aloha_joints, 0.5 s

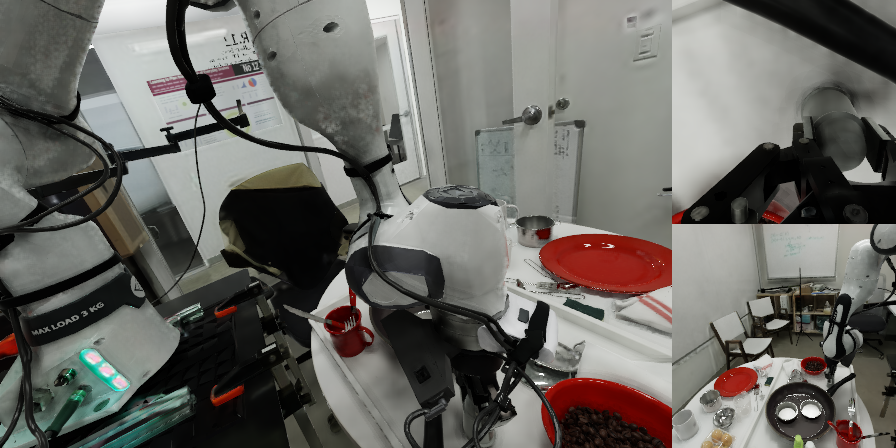R joints -26 53 -2 -122 12 174 -22, 430 -243 60, -3 1 -100, 30 96 0, 38. Camera 228 -453 506, 31 88 -35, 87 -41 -26
[-0.450, 0.931, -0.030, -2.136, 0.212, 3.038, -0.378, 0.43]

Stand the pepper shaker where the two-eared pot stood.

[-0.461, 0.974, -0.022, -2.085, 0.218, 3.065, -0.380, 0.00]
